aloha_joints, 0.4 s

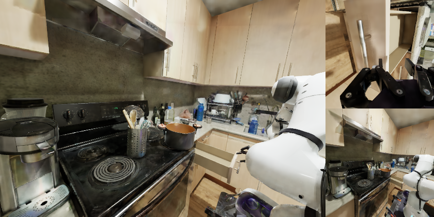R joints -100 38 6 -111 75 125 -57, 622 127 500, 18 81 -55, 6 55 83, 54. Camera -376 149 967, 80 58 -17, 59 -80 6
[-1.743, 0.658, 0.103, -1.929, 1.305, 2.177, -0.989, 0.61]

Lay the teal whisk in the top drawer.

[-1.544, 0.385, 0.110, -2.058, 1.135, 2.296, -0.539, 0.62]
